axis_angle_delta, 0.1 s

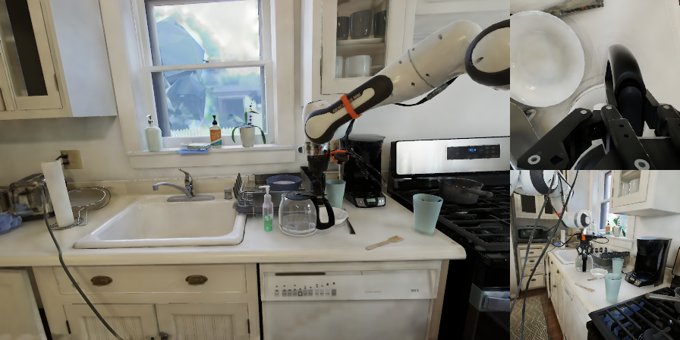R 682 59 129, -7 -6 -100, -61 79 0, 30. Camera 49 677 453, 85 -47 -23, -49 -87 -4

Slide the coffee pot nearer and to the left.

position: -0.3 0.3 0.8; rotation: 0.98 -0.18 -0.01 0.1; gripper: 0.0
